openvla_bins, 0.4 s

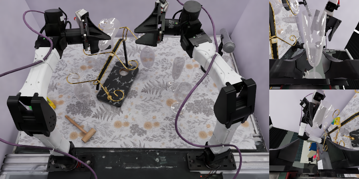R 14 -199 738, -100 -7 7, 5 17 98, 91. L -102 -180 756, 97 -13 20, 11 -49 -86, 46. Camera 940, -2 -52 -85

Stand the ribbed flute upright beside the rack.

124 126 132 115 125 127 255 140 135 121 143 129 135 110
